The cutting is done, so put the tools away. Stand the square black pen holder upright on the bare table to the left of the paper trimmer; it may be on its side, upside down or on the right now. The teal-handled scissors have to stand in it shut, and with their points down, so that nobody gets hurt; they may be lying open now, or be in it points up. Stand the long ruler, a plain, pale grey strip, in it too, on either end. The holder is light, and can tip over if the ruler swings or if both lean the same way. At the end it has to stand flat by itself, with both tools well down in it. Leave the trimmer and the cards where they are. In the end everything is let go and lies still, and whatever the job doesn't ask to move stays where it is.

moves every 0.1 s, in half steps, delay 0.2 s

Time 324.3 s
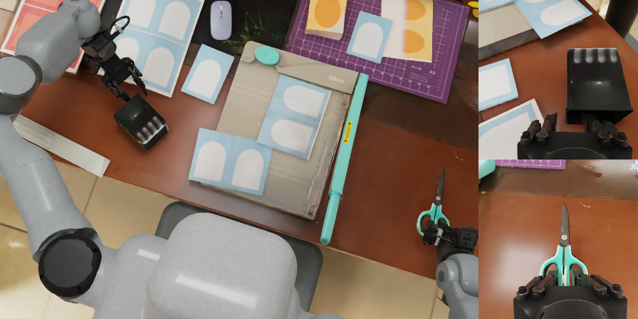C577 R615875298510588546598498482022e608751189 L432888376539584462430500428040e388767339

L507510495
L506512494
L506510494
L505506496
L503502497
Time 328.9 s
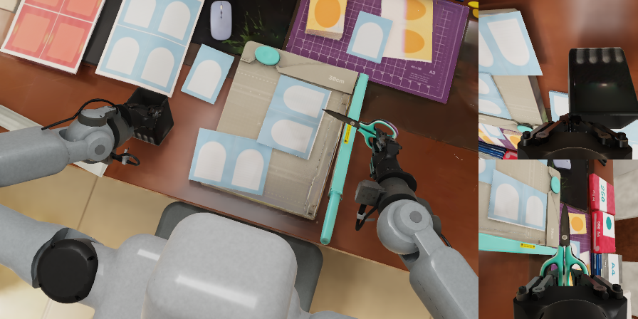C577 R571829343502568574511427567022e615761207 L450864367544578545413526541004e350759300

R424486532507468478490 L514506480527522499497
R424490525507470478490 L515504484530522500497
R419494518508470480490 L512508487528520501497
R416496515508470480490 L510514488525518499497
R445498507504480488490 L502512495515510501497
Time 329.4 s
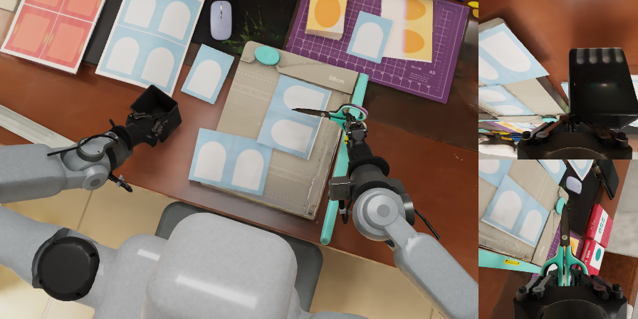C577 R557827350497564577481424563022e617769219 L455863364554564554423513562004e350760299

R443496508504480488490 L499522496509506501497
R438496510508476480490 L504522499513508500497
R445496507506482487490 L499522498509506501497
R444498505505480490490 L496526499e522500537
R438496510507474483490 L499528503e530502547
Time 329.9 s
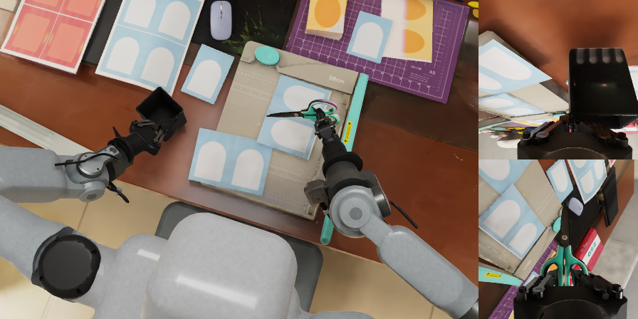C577 R541826353490561578456426552022e617775230 L458866362561555557430503572004e353761306

R451498507506482487490 L499522503
R448496510506482487490 L498514505
R438498510506476481490 L497514503
R450496509506482487490 L497510503
R450496509506482487490e488518543 L498502505
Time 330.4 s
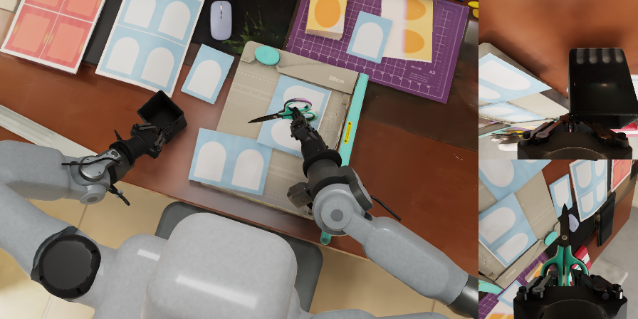C577 R526826354483560578438432538022e615779240 L458872362561555557431502573004e358762313

R440498511508476480490 L500498506
R448496508507482489490 L499498504
R450498508505484490490 L499498504
R449498512505480485490 L500498506e505496509
R448496510505482485490 L499498504e505496509
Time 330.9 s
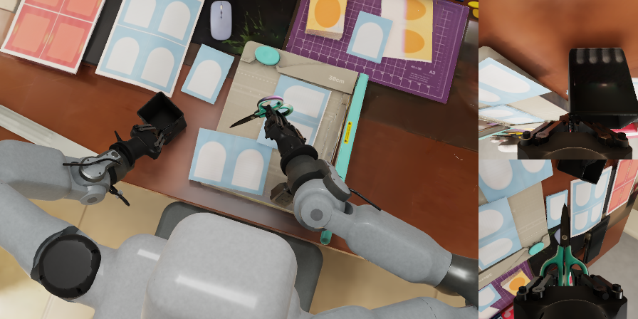C577 R513826356477558578424439523022e612783252 L458873362561555557431502572004e359762314

R461494510506486487490
R464496507505486490490
R473496508504490492490
R479498507504492494490
R483496506502492495490
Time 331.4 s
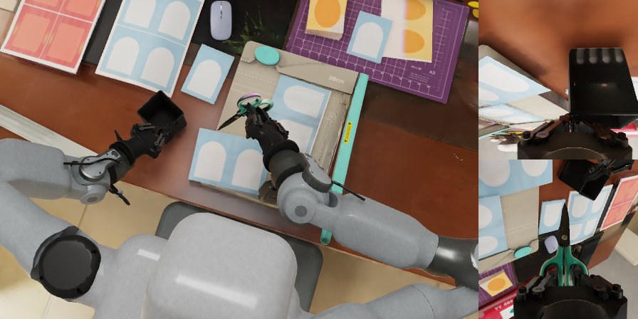C577 R503826357472558576416447510022e609784261 L458873362561555557431502572004e359762315

R485498505502494495490
R488496507503496497490
R489498504502496495490
R491498503502496495490
R489496504503496497490
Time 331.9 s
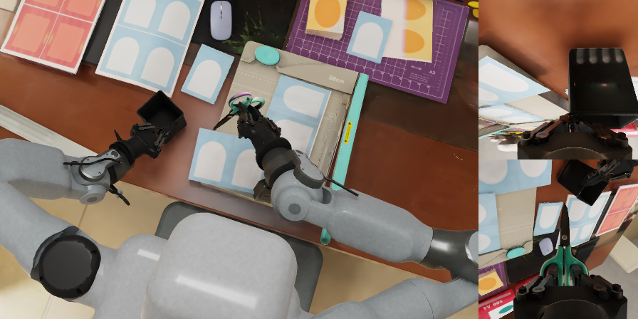C577 R499826358470558576413450504022e607784265 L458873362561555557431502572004e359762315

R493498505
R498498505
R501498504
R501498504
R501498504
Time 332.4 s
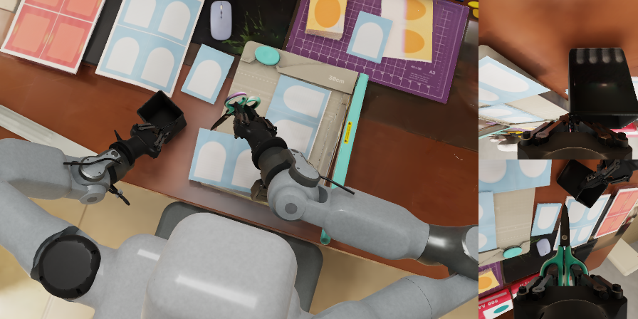C577 R496826358470558575412452501022e606784267 L458873362561555557431502572004e359762315

Re501490504
Re501490504
hold
hold
hold
hold
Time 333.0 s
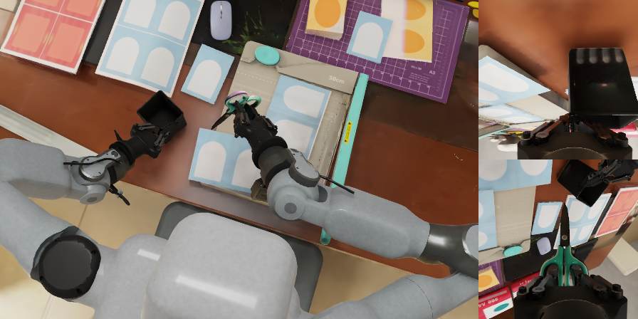C577 R496826358470558576412453501022e606783268 L458873362561555557431502572004e360762315

L500502500
L500504500
L500506500
R497500499499498498490 L499504498500502500514
R496500499 L500502500500502500508
R485500499502496495490 L496496495500500500520
R478504499503496490490 L493488492500500500514
R463506496503492486490 L487474481500500500510
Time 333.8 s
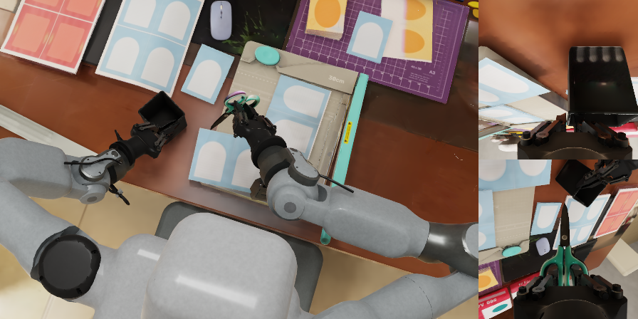C577 R496826358470558576412453500022e605783269 L458873362562554557431501573014e359762314

R452504496505490485490 L483462476
R446504496507488485490 L473454472497498499500
R444506497507488483490 L468448471496496499500
R443506495506488481490 L460454478492488496500
R441504496507486483490 L458460490490482495500
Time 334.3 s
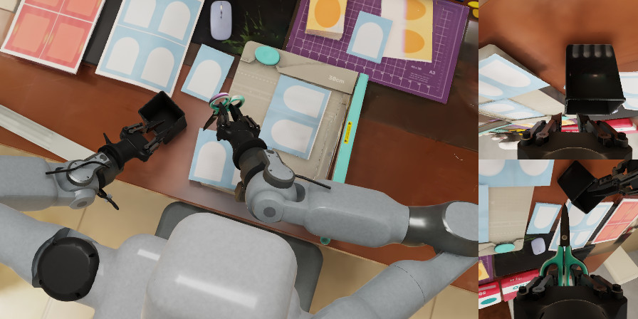C577 R487827358472558576407464493022e598783280 L451866358560556557431501572025e350760297

R441502496509484484490e455478557 L451474499486474497500
R446504498509484484490e458472554 L446482503482470496500
R449502499514480484490 L443490501480470497500
R449504499516478486490 L442490504480470497500
R451508494517474488490 L440492505480468497500
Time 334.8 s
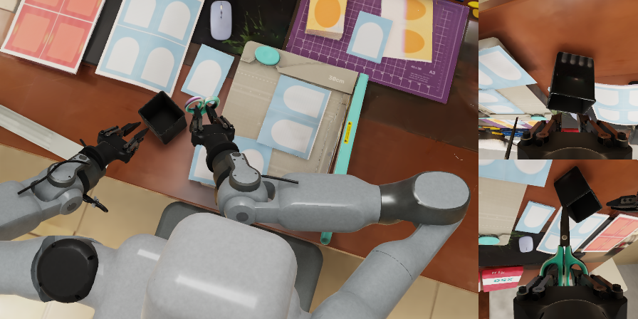C577 R475829357471557577404478481022e588781292 L439860356551561561419510557025e343763266

R449508495519470489490 L440492505482468496500
R457508499521470488490 L442492504482468496500
R459510498519472489490 L440492505480470497500
R459508498519472489490e492474513 L443494506480470497500
R457508499521470488490e490472514 L441496508482468498500
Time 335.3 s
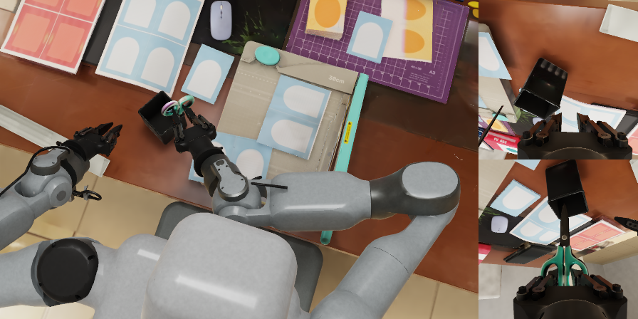C577 R460829357456546577412494454022e585778296 L421860355533573560406523525025e344765251

R460506500519472489490 L445506507482468498506
R466508500517476489490 L445514507480468499506
R473506501514482493490 L447522506480470497509
R481506500511486494490 L450526508480470497506
R490502502505492496490 L447530506478468499509
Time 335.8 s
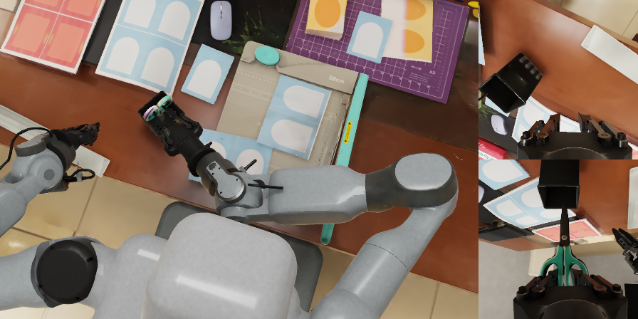C577 R449830356442538572425510434022e583773299 L406862355519583552404527491031e344768249

R498500501 L450528508480468499507
L449530506480470499510
L446532504480468499507
L446532504480468499509
L446532504478468497506
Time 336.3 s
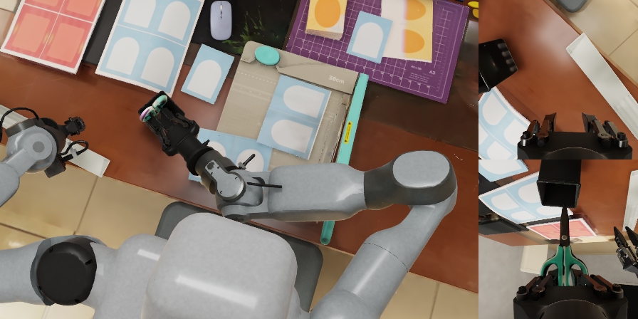C577 R448831356439537570429514431022e582772300 L394870355508592539412525459044e344769257

L445532507478468497509
L443530508480468499507
L444532503480468499510
L444532503480468499507
L444536505481470500507
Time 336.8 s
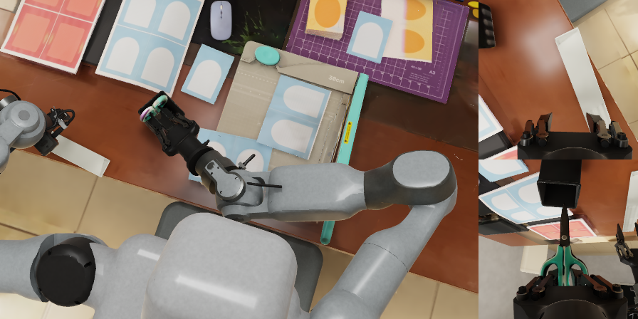C577 R448831356439537570429514431022e582772300 L382878354502598522429517432057e343768269

L449536506483474500500
L461526503487484500500
Re502510495 L467522503492488501500
Re502512495 L475522502494488500500
L477520500494490500500
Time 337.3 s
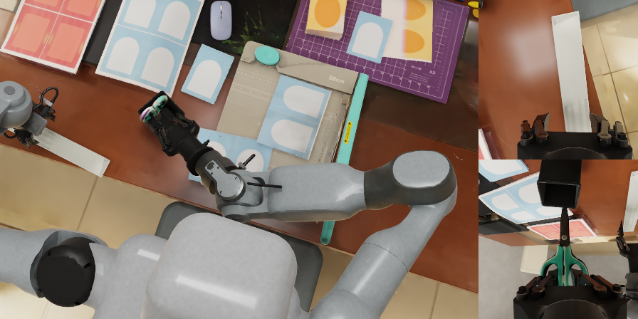C577 R448831356439537570429514431022e582772300 L372885355500600508445506416065e344764281

L480518499496492499500
L485514499496494499500
L486512497
L489510500498498501500
L490512497497496499500
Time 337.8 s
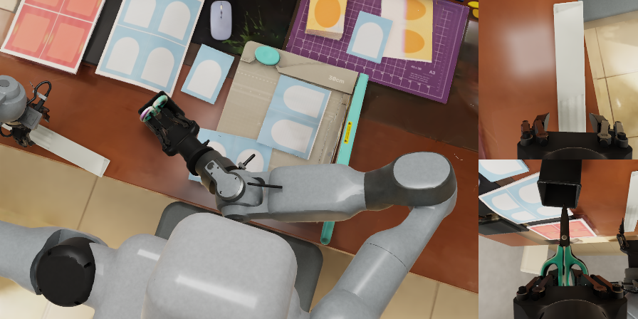C577 R448831356439537570429514431022e582773300 L368889355500600503452503412065e346762286

L491510499497496499500
L489510498496496501500
L493508498
L496504499
L497502497
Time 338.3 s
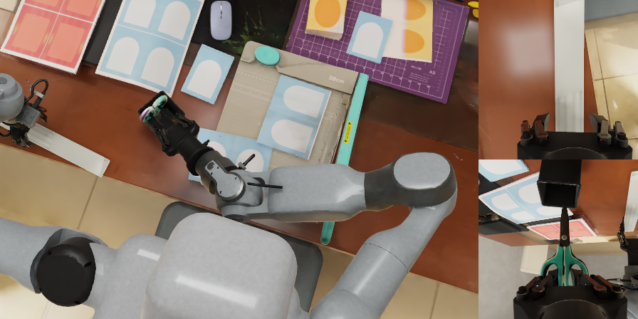C577 R448831356439537570429514431022e582773299 L366891355500600501455501411065e347761289

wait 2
R503522501
R505544502498502501490
R510570503
R505576502
R502580499
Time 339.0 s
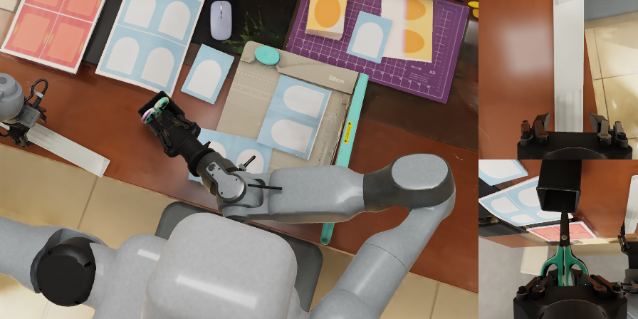C577 R448835356439536570429514431022e582776299 L366891355500600501455501411065e347760290

R502576499
R501550497
R500540500
R499538503
R500544500
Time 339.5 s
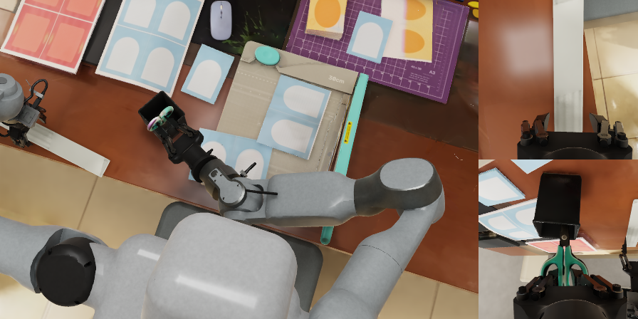C577 R449850356440537570429513431022e580783298 L366891355500600501455501411065e347760290

R502534499
R500526500
R501522502e499522492
R500520500e498522490
R503518501
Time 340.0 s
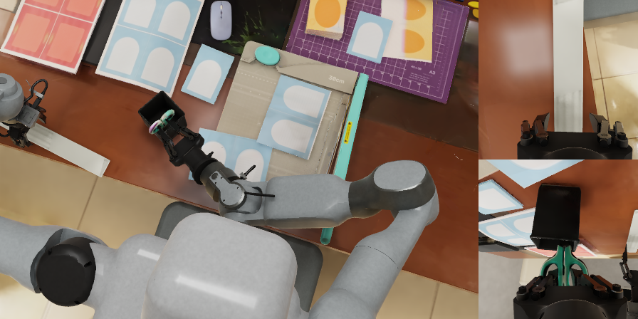C577 R449857356439537570428513431022e578787298 L366891355500600501455501411065e347760290

R503518503
R501518504
R501516502
R500508500
hold
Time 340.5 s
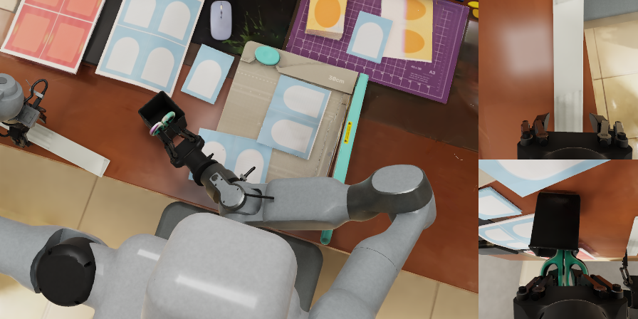C577 R449862356439537570428513431022e578791297 L366891355500600501455501411065e347760290

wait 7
R500500500501500502506
hold
R506498494500500500514
R510494488500500500508
R522488477500500500505
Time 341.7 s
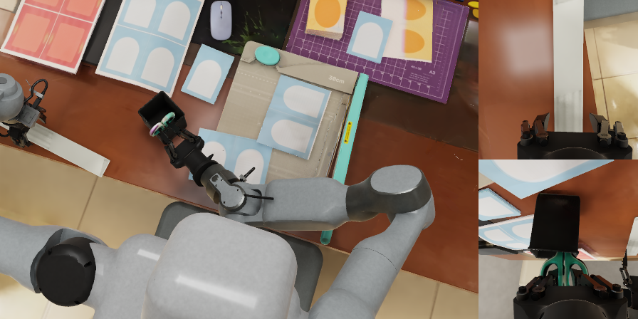C577 R449862356439537570428513431023e578791296 L366891355500600501455501411065e347760290

R530482472
R538476465
R543472459
R553462458
R559454457
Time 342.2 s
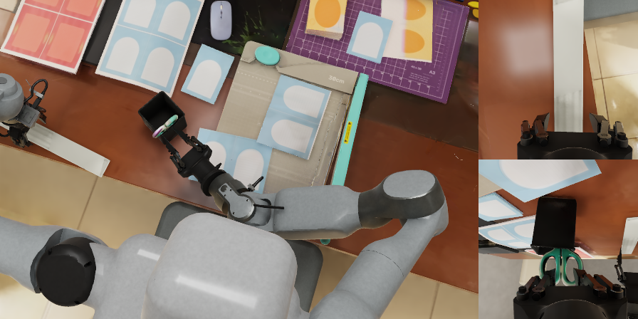C577 R454859349439536570429513431030e584788293 L366891355500600501455501411065e347760290

R569444460
R574438458
R577432460
R577432460
R572436463
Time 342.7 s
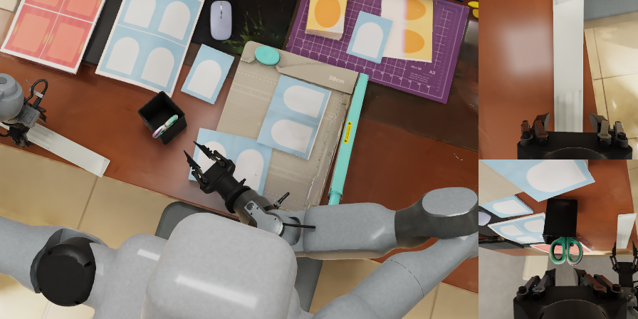C577 R467848338439537570429513431030e597779283 L366891355500600501455501411065e347760290

R567442467
R553454477
R541464485
R523480494
R510490498
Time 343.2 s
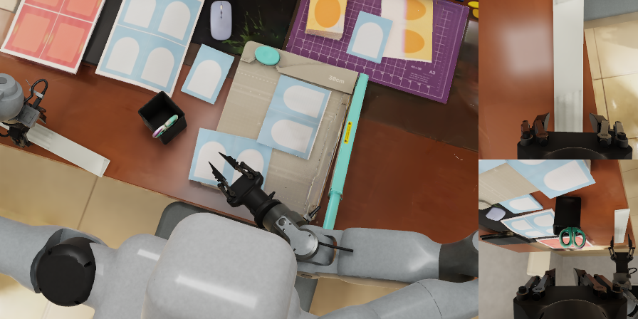C577 R482833328439537570429513431030e612765263 L366891355500600501455501411065e347760290

R502496499
hold
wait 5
L500506500500500500492
L500510500500500500492
L499508498500500500494
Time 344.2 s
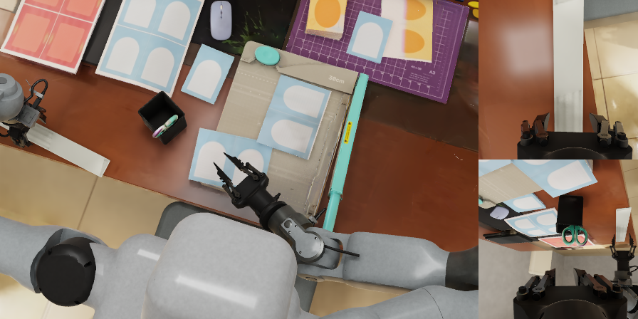C577 R485831328439537570428513431030e614763259 L366891355500600501455501411064e347760290

L499510498
L499512498
L497508497
L497508499
L498512501
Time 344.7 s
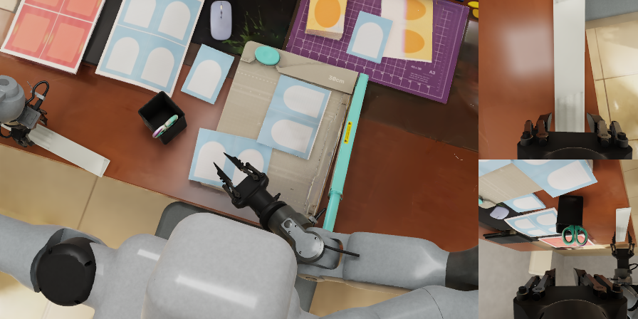C577 R485831328439537570428513431030e614763259 L366893355501600502454502411058e347760292

L497510499
L497508497
L499510498
L497512499
L497512497
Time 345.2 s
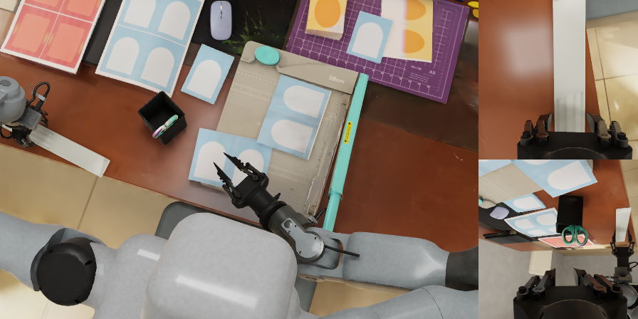C577 R485831328439537570428513431030e614763259 L366896355501600502455502411058e348759294

L497512497
L497510499
L497510499
L500500500
L500500500
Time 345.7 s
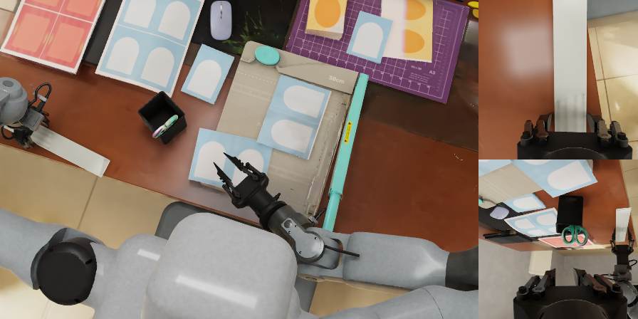C577 R485831328439537570428513431030e614763259 L366898355501600501454501411058e349758297

L500498500
hold
L500500500500500500460
L501500497500500500460
L501496497500500500460
L502496499500500500460
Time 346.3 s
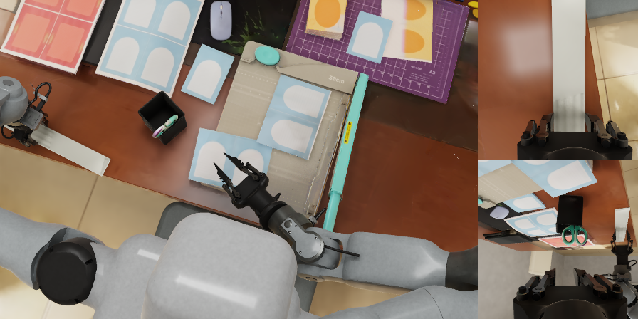C577 R485831328439537570428513431030e614763259 L366897355500600501455501411050e349758297

L502496499500500500460
L503498501
L504498501e503498509
hold
hold
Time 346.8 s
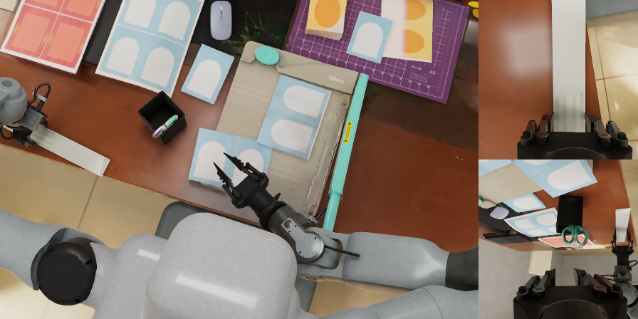C577 R485831328439537570428513431030e614763259 L366897355500600501455501411050e349759296

hold
hold
hold
hold
hold
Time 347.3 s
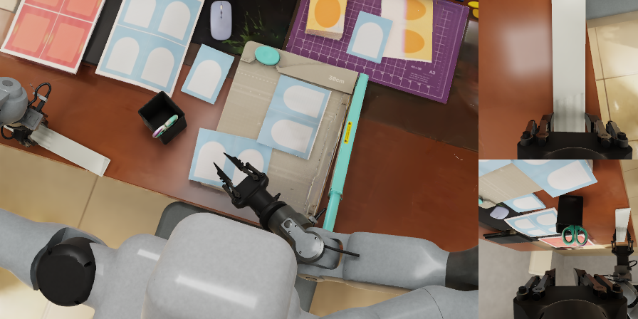C577 R485831328439537570428513431030e614763259 L366897355500600501455501411050e349758296

L500488500
L500476500
L503456503
L508442505501498496490
L525428510502492489490
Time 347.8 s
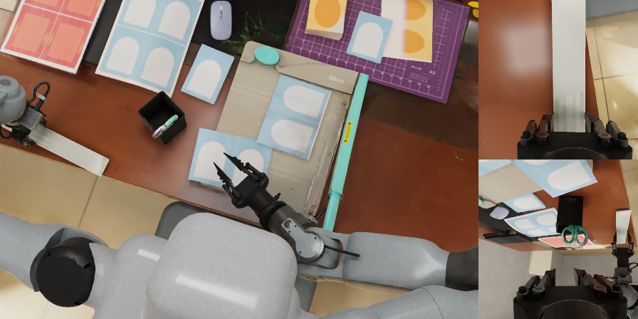C577 R485831328439537570428513431030e614763259 L366895355500600501455501411050e348759294

L532420512503488484490
L549412518507484478490
L556408520508478474490
L562406518507476472490
L560406519507476472490
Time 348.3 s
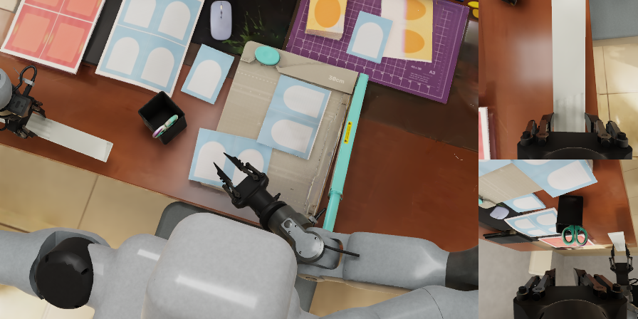C577 R485831328439537570428513431030e614763259 L374875356512599503465507406050e344769277

L562406518506476470490
L560406519504474471490e500512477
L561412521505474473490e500504483
L562416520505476473490
L573426525504476471490
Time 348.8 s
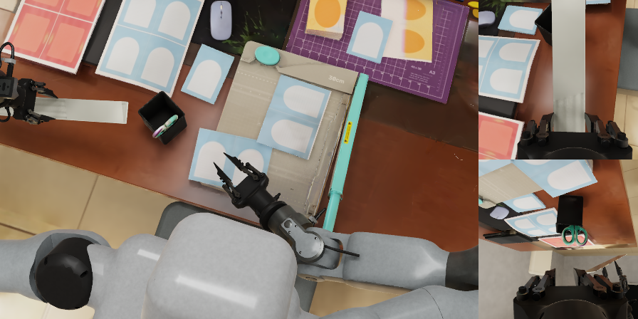C577 R485831328439537570428513431030e614763259 L391851360536592512492517402050e344775268

L579432535504476471490
L570448534505480477490
L561460529504484482490e499492509
L559466528504484482490e499490509
L535480515502490489490
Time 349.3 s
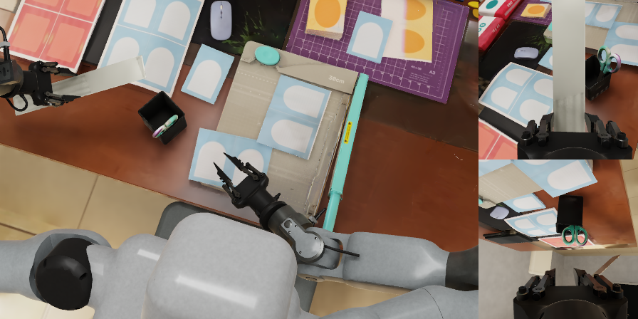C577 R485831328439537570428513431030e614763259 L410834368553581525517519403050e345777268

L535480515500492489490
L549472525501486485490
L559466528504484482490
L539480514502492489490
L538478516502492489490
